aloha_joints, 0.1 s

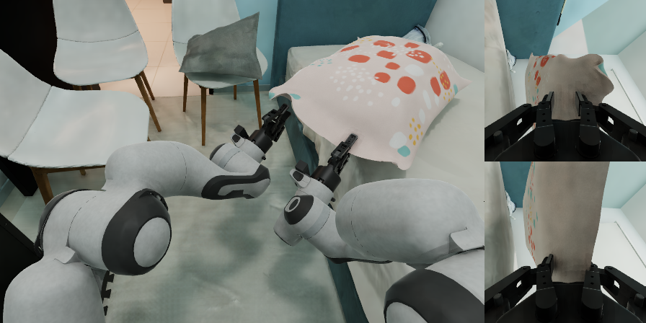R joints 11 -6 -1 -151 -130 84 16, 537 -355 525, 60 -66 46, -31 34 89, 38. L joints -4 33 -28 -97 -150 117 35, 710 -198 522, 58 -68 45, -29 35 89, 32. Camera -6 9 1008, 71 -7 -70, -9 -100 1
[-0.062, 0.579, -0.493, -1.698, -2.623, 2.040, 0.608, 0.38, 0.190, -0.101, -0.010, -2.638, -2.276, 1.461, 0.277, 0.45]

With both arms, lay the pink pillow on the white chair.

[-0.026, 0.508, -0.495, -1.769, -2.624, 2.024, 0.579, 0.00, 0.219, -0.150, 0.014, -2.650, -2.236, 1.464, 0.231, 0.00]
